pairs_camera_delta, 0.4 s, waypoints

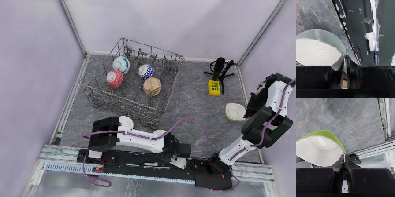R 510 88 869, -3 52 85, 82 50 -28, 3. L 50 271 861, 2 41 91, -42 83 -36, 5. Camera 940, 1 -51 -86

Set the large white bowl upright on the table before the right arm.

R: grip=-3 | L: position x=+35 y=-49 z=-25 rotation rx=-1.0 ry=+5.8 rz=+9.0 grip=-5
